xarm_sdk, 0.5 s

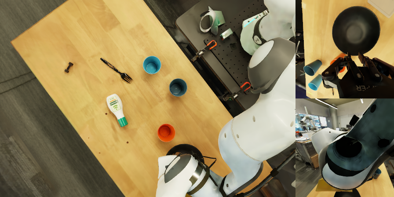R 571 198 112, -22 -8 -97, 92 31 -23, 28. Camera 545 -34 1166, -3 -3 -100, -81 58 1
arm.set_servo_cartesian([571.4, 197.8, 112.4, -166.7, 0.7, 108.4])
arm.set_gripper_position(290)

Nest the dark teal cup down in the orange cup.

arm.set_servo_cartesian([514.1, 118.9, 128.2, -167.8, 0.4, 103.8])
arm.set_gripper_position(284)
